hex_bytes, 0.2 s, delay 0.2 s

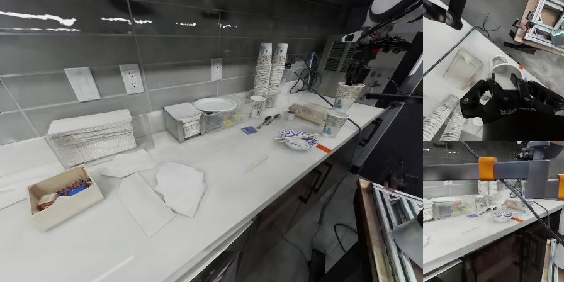R 591 175 689, 1 100 -2, -33 -1 -94, 50. Camera 402, 0 54 84, 100 -1 0

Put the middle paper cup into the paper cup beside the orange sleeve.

8008008008008008006FA
